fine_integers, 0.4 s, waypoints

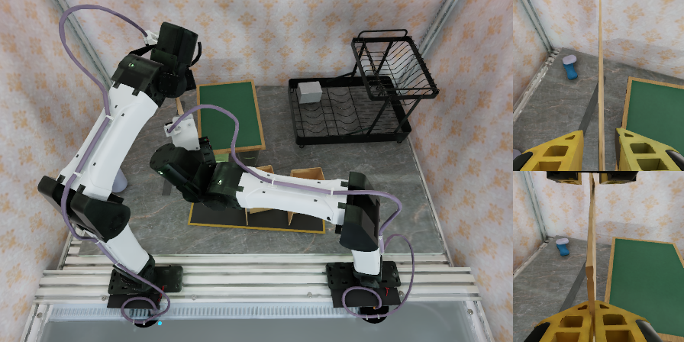R 279 157 306, 92 26 -28, 28 -96 2, 2. L 422 200 361, 76 27 -60, 32 -95 -2, 24. Camera -131 -2 854, 49 -1 -87, -2 -100 0
27949,15654,30581,-23705,-3534,-17775,213,42195,20021,36140,-26364,-4283,-13201,2384

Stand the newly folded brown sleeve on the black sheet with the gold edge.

27942,15664,30582,-23706,-3548,-17756,0,42225,20018,36319,-26358,-4239,-13194,0
